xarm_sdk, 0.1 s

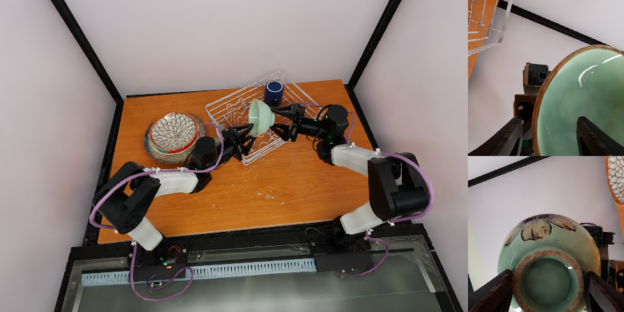R 342 -103 268, 34 94 6, -29 16 -94, 54. L 317 -33 236, 57 -82 5, 25 22 94, 39. Camera -161 36 883, 52 -1 -86, -6 -100 -3
right.set_servo_cartesian([342.3, -103.0, 268.4, -86.5, 18.9, -18.9])
right.set_gripper_position(517)
left.set_servo_cartesian([317.4, -32.8, 235.9, 87.2, 19.3, 33.8])
left.set_gripper_position(377)

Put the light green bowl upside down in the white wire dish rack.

right.set_servo_cartesian([363.7, -123.4, 262.7, -91.9, 15.1, -24.7])
right.set_gripper_position(130)
left.set_servo_cartesian([319.9, 4.7, 199.7, 96.9, 19.8, 41.2])
left.set_gripper_position(382)
